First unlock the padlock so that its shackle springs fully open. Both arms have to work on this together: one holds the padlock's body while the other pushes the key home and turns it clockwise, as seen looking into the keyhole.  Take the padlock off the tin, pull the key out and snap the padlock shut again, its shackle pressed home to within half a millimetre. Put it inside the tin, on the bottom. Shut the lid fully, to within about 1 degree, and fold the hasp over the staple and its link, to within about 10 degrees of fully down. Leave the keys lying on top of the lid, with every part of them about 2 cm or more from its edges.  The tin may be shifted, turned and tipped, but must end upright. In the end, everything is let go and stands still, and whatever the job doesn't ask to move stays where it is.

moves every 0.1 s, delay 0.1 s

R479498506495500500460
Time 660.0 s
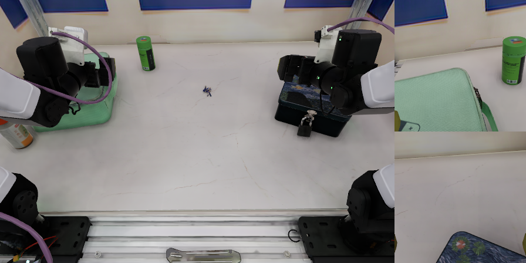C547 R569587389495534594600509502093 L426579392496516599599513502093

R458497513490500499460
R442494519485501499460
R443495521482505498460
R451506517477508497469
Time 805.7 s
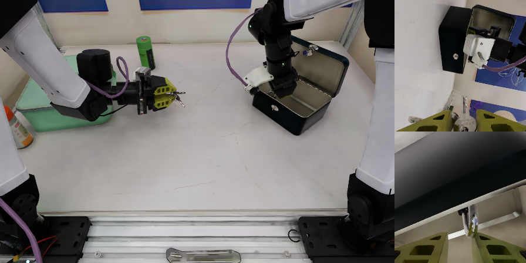C547 R559609385532593515481491598016 L486595371596517520514403518016

R499498501
R499498501
R499498501
R499498501
R500498501
R499498501
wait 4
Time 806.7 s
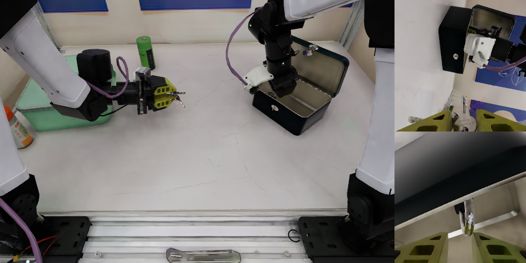C547 R559609385532593516481490598016 L486595371596517520514403518016

hold
R494482496
R488463492
R484448487500501500520
R481441479500503501520
R483442472501515507511
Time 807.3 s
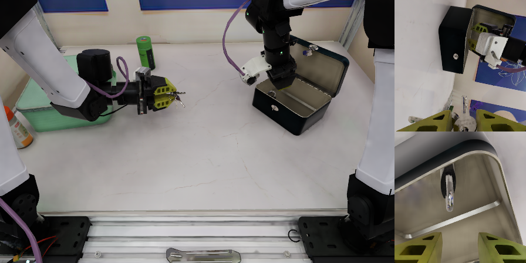C547 R555599387531593518480488597035 L486595371596517520514403518016

R487446469501527513500
R493456470502538519500
R495465471502544523500
R498472473503548526500
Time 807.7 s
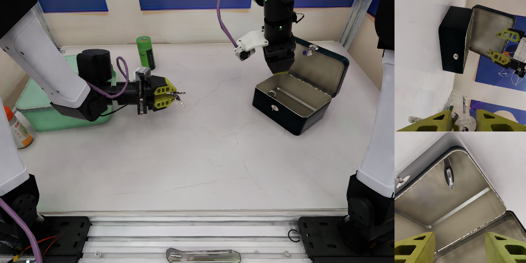C547 R550585382521596516508482598035 L486595371596517520514403518016

R500474478504551527500
R501476482506552528500
R500480483505551528500
R500485486505552527500
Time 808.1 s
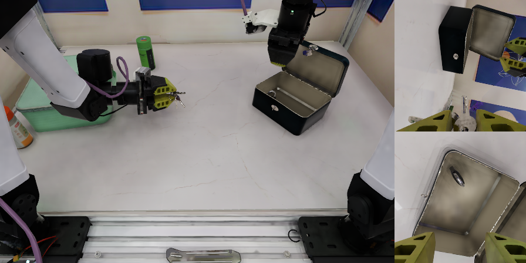C547 R552578376503599516562486577035 L486595371596517520514403518016

R500485493507553526500
R502486498507555521500
R503486501507556517500
R506487504505558511500
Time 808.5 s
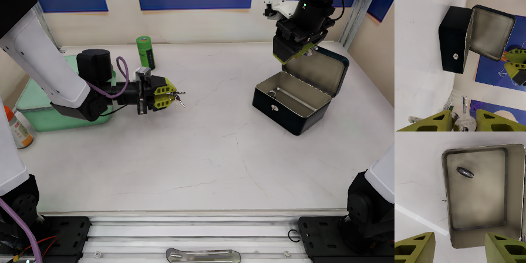C547 R553575374496598521590495542035 L486595371596517520514403518016

R511490504503559507500
R515491505502560503500
R519490506501561500500
R523494507498561499500
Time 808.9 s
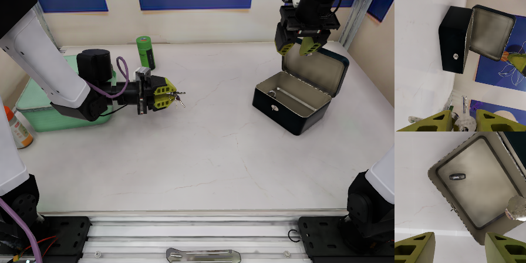C547 R556572375500597524599503489035 L486595371596517520514403518016

R526501505496561498500
R531504506494561497500
R536503507494561496500
R532502503496545496500
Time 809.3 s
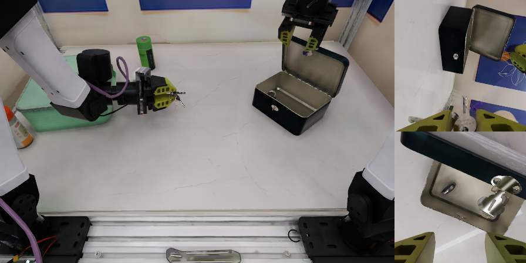C547 R561572380509598517579503438035 L486595371596517520514403518016

R524502496496529495500
R514501489497515495500
R510500492497508495500
R509501494498506495500
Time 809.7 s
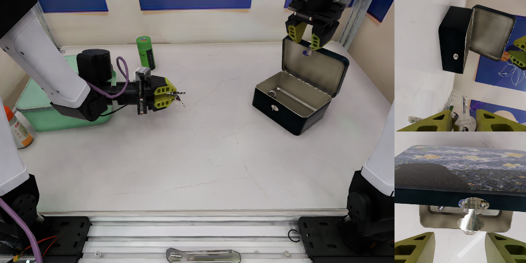C547 R564572379513598512564501423035 L486595371596517520514403518016

R509501495498504495500
R507501496499503496500
R505501498499502497500
R503502498
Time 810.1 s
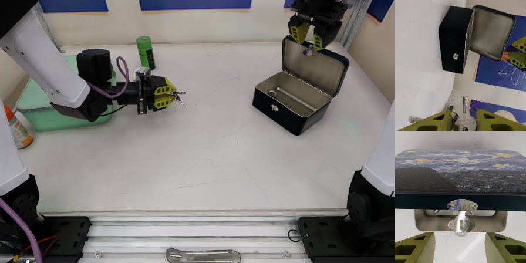C547 R566572378516598511561499421035 L486595371596517520514403518016

R501502499
hold
R499502500
R499502500
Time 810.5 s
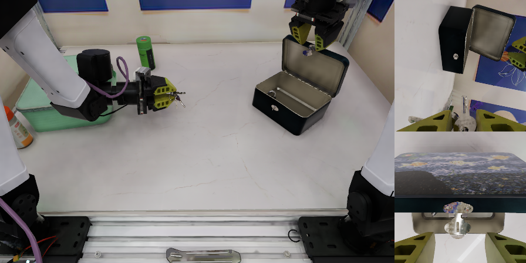C547 R567572378517598510560498420035 L486595371596517520514403518016

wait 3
R497503499499499502500
R496506498498499504500
R495506498498499504500
R495508498498499504500
R495509499499499504500
R495511500499499504500
R495511502500499504500
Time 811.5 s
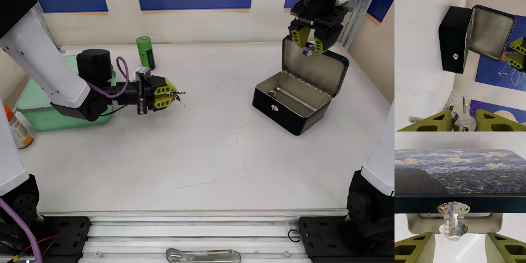C547 R567575376518598506560494420035 L486595371596517520514403518016

R495507505502499504500
R495504506503499504500
R495502507503499504500
R495502506503499504500
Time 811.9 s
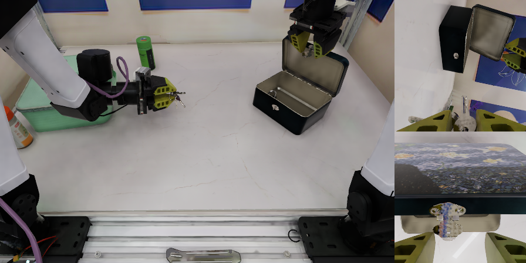C547 R567576376517598506560494421035 L486595371596517520514403518016

R495502507503499504500
R495502507503499504500
R496501506503499504500
R498500505503499503500
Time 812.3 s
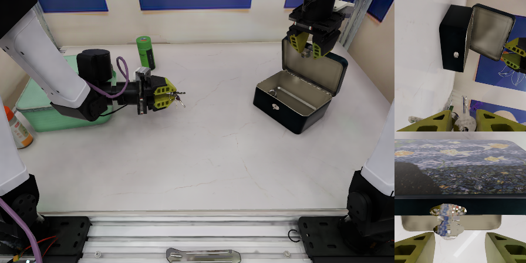C547 R566576377515599506561496421035 L486595371596517520514403518016

R499499503502499502500
R500497502
R500496500
R500496499
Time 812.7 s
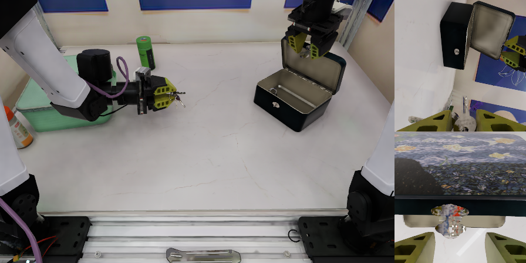C547 R565577378514599508561498421035 L486595371596517520514403518016

R500496499
R500496499
R500496499
R500497499
R500497500
R500497500
R500497500
R500497500
R500497500
R500498500
hold
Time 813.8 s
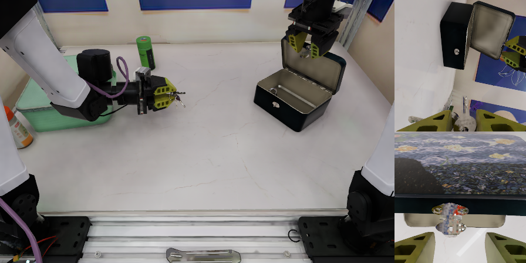C547 R565576378514599508561498421035 L486595371596517520514403518016

hold
R500499501500500500464
R500499501500500500464
R500499501500500500486
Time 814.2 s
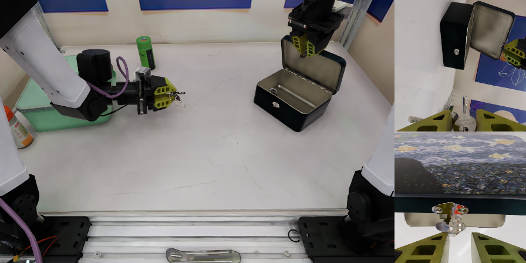C547 R565576378514599509561498421000 L486595371596517520514403518016

hold
hold
hold
hold
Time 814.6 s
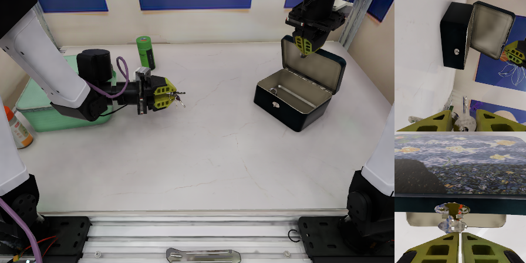C547 R565576378513599509561499421000 L486595371596517520514403518016

hold
R500502499
R501502499
R500502499
R500502499
R501502499
R500502499
R501502499
R500502499
R500502499
R500502499
R500502499
R500502499
R500502499
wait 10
R500501499500500500516
R500501499500500500516
R500500500500500500512
hold
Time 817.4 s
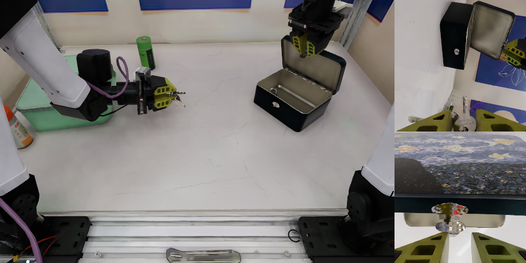C547 R565577378514599508561498421015 L486595371596517520514403518016

R500498501
R500498501
R500498503502500500518
R500498504502500500518
R499498506503500500512
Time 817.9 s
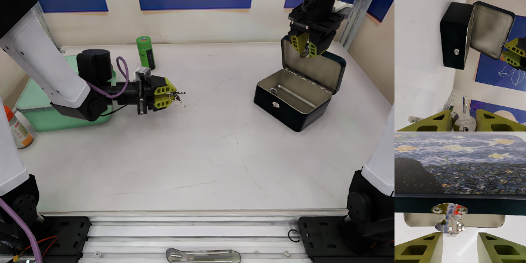C547 R565577378514599508561498421032 L486595371596517520514403518016

R499498507504500500500
R499499507504500500500
R499500507504500500500
R500502507503500500500
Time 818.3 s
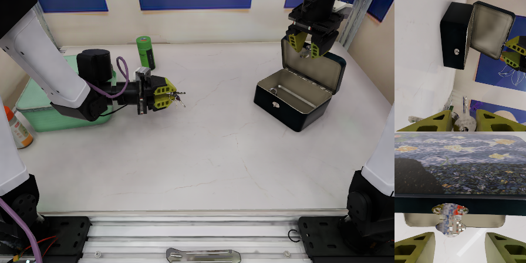C547 R565577378513599509561499421035 L486595371596517520514403518016

R501505507503500500500
R501506507503500500500
R501508507
R502505507503500500500
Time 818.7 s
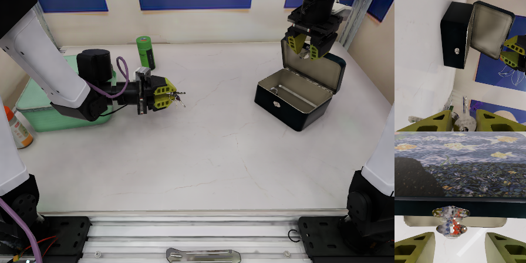C547 R565578378513599508561498421035 L486595371596517520514403518016

R502503507503500500500
R502501507503500500500
R502501506503501500500
R502501506503501500500
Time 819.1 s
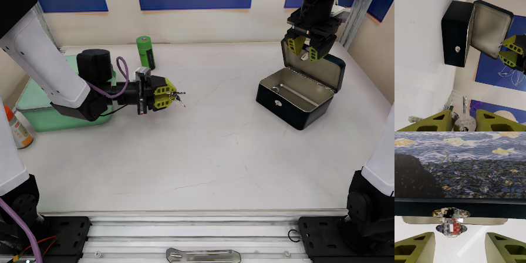C547 R565579378513599508561498421035 L486595371596517520514403518016

R501501506503501500500
R501500506503500500500
R501499504
R501499502
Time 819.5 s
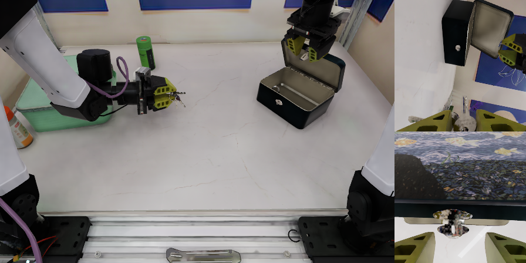C547 R566580379513599510561500421035 L486595371596517520514403518016

hold
R500497499
R500497499
R500497499
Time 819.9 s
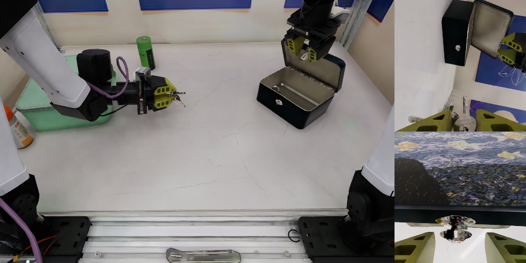C547 R566580380513599511561500421035 L486595371596517520514403518016

R500497499
R500497499
R500497500
R500497500
R500497500
R500497500
R500497500
R500498500
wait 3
